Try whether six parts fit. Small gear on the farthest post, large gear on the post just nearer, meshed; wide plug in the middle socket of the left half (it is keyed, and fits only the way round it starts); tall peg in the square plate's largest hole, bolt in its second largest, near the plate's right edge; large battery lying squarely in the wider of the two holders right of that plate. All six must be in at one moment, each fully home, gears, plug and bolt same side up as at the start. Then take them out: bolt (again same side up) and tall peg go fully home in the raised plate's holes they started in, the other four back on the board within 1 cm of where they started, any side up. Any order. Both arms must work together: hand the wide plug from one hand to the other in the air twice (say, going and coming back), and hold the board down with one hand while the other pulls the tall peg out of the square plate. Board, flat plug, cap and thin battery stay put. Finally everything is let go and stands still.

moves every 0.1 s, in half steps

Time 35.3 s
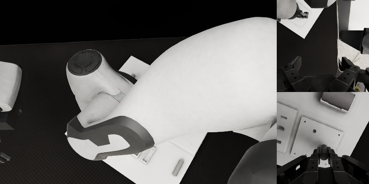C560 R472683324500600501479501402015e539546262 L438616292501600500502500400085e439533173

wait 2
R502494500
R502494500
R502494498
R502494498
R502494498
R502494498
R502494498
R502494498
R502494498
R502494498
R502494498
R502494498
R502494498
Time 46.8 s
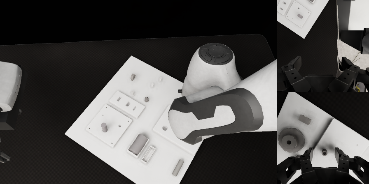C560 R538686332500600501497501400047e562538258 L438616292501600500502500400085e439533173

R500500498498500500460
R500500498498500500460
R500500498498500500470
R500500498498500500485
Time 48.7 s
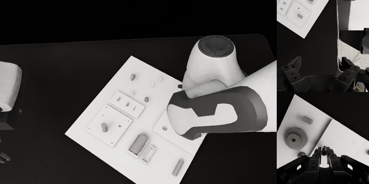C560 R538680332502600501496501400012e561535253 L438616292501600500502500400085e439533173

R471470493500496504490
R449474490500494504490
R423480487500490504490
R407486488498490504490
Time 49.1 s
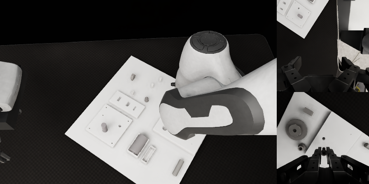C560 R532676331501600501500501400012e560534251 L438616292501600500502500400085e439533173

R405490489498492504490
R400494495498494504490
R400498499500494504490
R399502501498494502490
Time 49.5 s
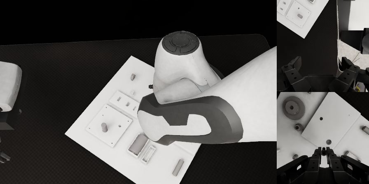C560 R517674329501600501504501400012e556534250 L438616292501600500502500400085e439533173

R397510501498494502490
R397516503498494502490
R397524507498492502490
R402530509498492502490
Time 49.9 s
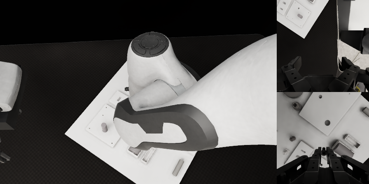C560 R503673327501600501507501400012e552535251 L438616292501600500502500400085e439533173

R412532510498494502490
R424532512498494502490
R436530513
R448528512
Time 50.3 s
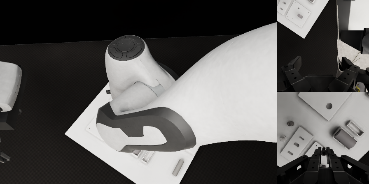C560 R493674326500600501510501400012e549537254 L438616292501600500502500400085e439533173

R458528513
R464528512
R468528513
R471528511498498502490
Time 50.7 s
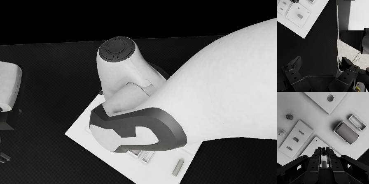C560 R489676326500600501510501401012e547539256 L438616292501600500502500400085e439533173

R473528511
R473528511
R475528511
R479524512
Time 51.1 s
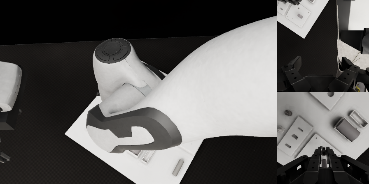C560 R486677326500600501511501401012e546540257 L438616292501600500502500400085e439533173

R483522512
R487520513
R489520513
R491520513
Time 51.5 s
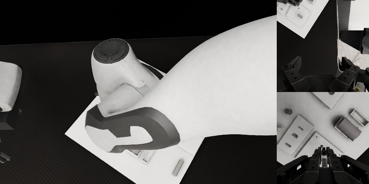C560 R486677327500600501511501401012e546541258 L438616292501600500502500400085e439533173

R491518511
R493514507
R495508506
hold
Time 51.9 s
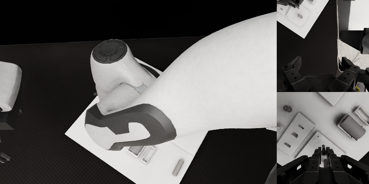C560 R484680328500600500511500401012e545543260 L438616292501600500502500400085e439533173

R500496500
R502494500
R502494498
R502494498
R502494498
R502494498
R502494498
R504494498
R504494498
R504496498
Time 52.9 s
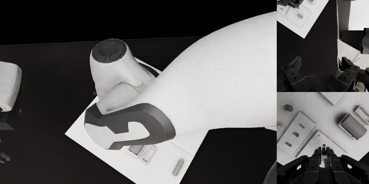C560 R484680328499600500511500401012e545543261 L438616292501600500502500400085e439533173

R504496496
R504498496
R505500494
R505502494
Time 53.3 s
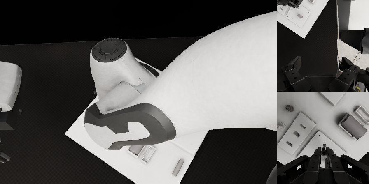C560 R484679328499600500511500401012e545543260 L438616292501600500502500400085e439533173

R503502494
hold
hold
hold
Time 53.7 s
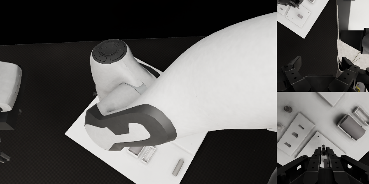C560 R485679328500600500511500401012e545542260 L438616292501600500502500400085e439533173

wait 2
R500510502
R500516502
R500518502
R498522504
R496526504
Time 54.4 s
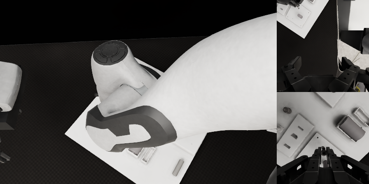C560 R486680327500600500511500401012e545542260 L438616292501600500502500400085e439533173

R493528505
R491530505
R491528505
R489528507
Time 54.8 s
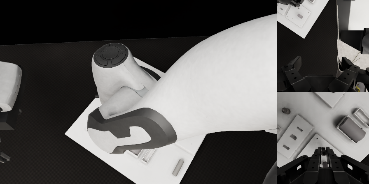C560 R486681327501600501511501401012e545543260 L438616292501600500502500400085e439533173

R489528507
R489526507
R489524507
R489524507
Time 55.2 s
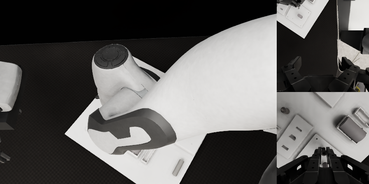C560 R486682327500600501511501401012e544543261 L438616292501600500502500400085e439533173

R489522509
R491520509
R493514509
R493508509
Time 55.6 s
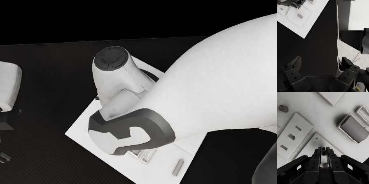C560 R485684327500600501511501401012e544544262 L438616292501600500502500400085e439533173

R495508508
R498508504
R498508502
hold
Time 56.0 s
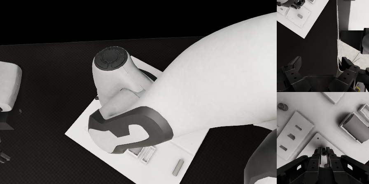C560 R485686328500600500511500401012e544546263 L438616292501600500502500400085e439533173

R500494500
R500490500
R500490500
R500490500
R500490500
R500490500
R500490500
R500490500
R500490500
R500490500
R500490500
R500490500
R500496500
R500502500
R500506500
R500510500
R500512500
R500512500
R500512500
R500512500
R500512500
R500512500
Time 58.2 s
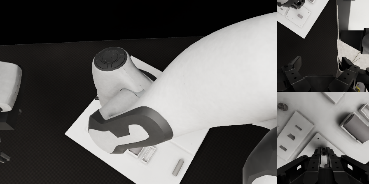C560 R485686328500600500511500401012e544546264 L438616292501600500502500400085e439533173

R500512500
R500512500
R500512500
R500512500
R500504500
R500498500
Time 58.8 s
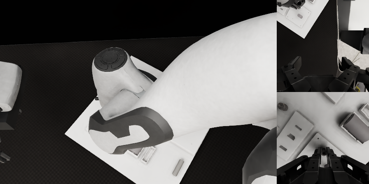C560 R485686328500600500511500401012e544546264 L438616292501600500502500400085e439533173

R500498500500500500521
R500498500500500500521
R500498500500500500521
R504500498498500498510
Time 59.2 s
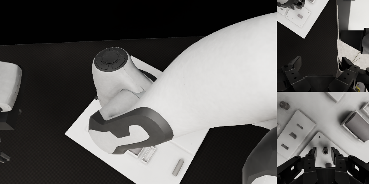C560 R484686329499600501511501401032e544546264 L438616292501600500502500400085e439533173

R507502495
R507502495
R507502495
R505500494
R504500496
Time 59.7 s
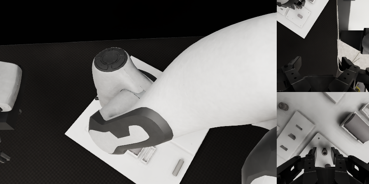C560 R484686328500600501511501401032e543546264 L438616292501600500502500400085e439533173

hold
hold
R500484502
R498472502
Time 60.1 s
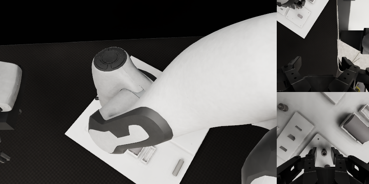C560 R485686328500600500511500401032e543546263 L438616292501600500502500400085e439533173

R498460500
R498450496
R501446494
R505444492
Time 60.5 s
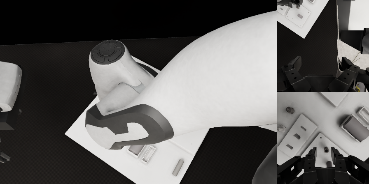C560 R485680330502600501510501401032e544543261 L438616292501600500502500400085e439533173

R532456504498482504500
R559468513498468504500
R582484521498456504500
R596494523496452504500
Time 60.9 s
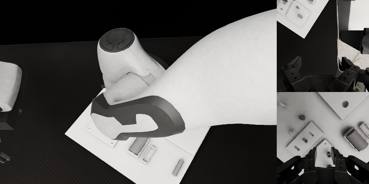C560 R492676334502600502524501403032e547541259 L438616292501600500502500400085e439533173

R571498510495464506500
R567500509497462506506
R565500509497458506506
R548500503497464506505
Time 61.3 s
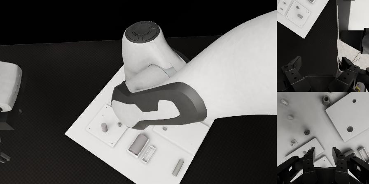C560 R504677338502600500542499409038e552541260 L438616292501600500502500400085e439533173

R557502510499462506500
R565506515500458504500
R551506510500466504500
R559510515500462504500
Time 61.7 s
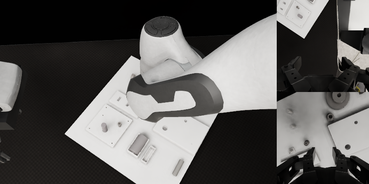C560 R513677341502600500557499418038e556541261 L438616292501600500502500400085e439533173

R563514517502458504500
R551514514502464504500
R549518515501464506500
R543522515501466506500
